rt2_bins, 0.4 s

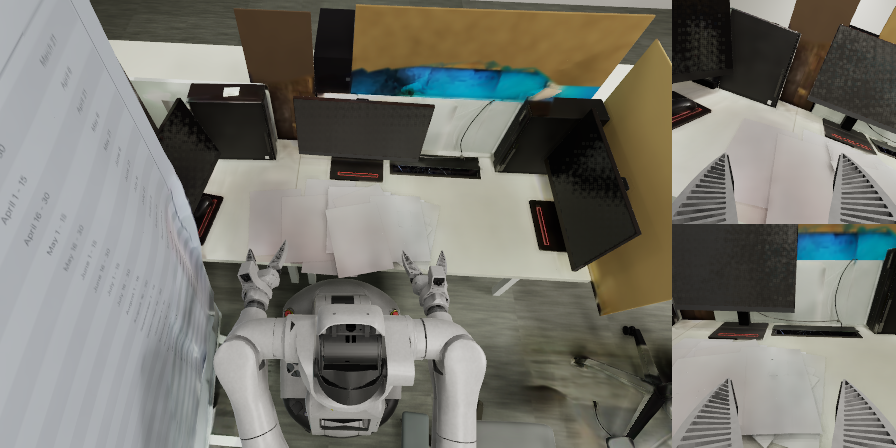R 348 -266 165, 92 -2 -38, -2 -100 0, 119. L 362 252 179, 94 -2 -35, 10 -94 32, 119. Camera -174 34 1308, 49 -1 -87, 0 -100 1

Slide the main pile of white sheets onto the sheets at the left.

0 127 146 122 115 143 171 12 128 128 128 128 128 128 0
